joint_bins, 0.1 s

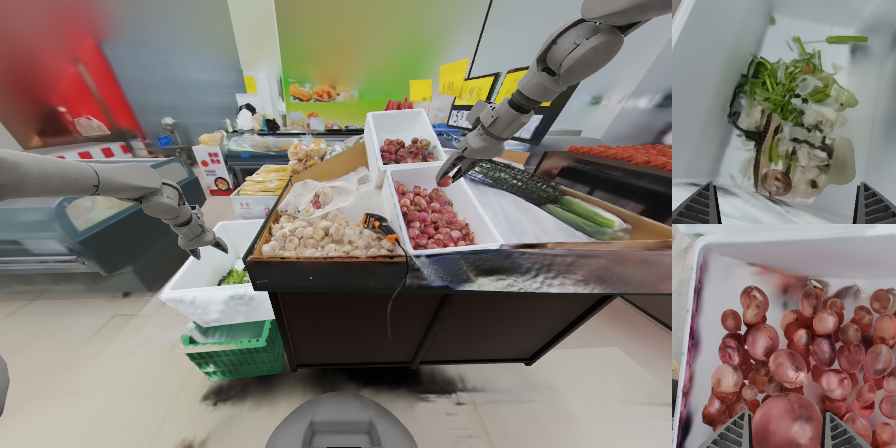R joints 100 -45 -148 -71 132 -64 1, 652 -344 271, 51 13 -85, 14 -99 -7, 46. L joints -68 61 145 -73 -138 38 24, 625 520 -38, 38 14 -91, 35 -94 0, 90. Base. Camera 46 24 474, 84 0 -54, 0 -100 0

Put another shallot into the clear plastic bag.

121 135 135 127 128 138 127 87 128 128 128 128 128 128 128 197 128 128 128
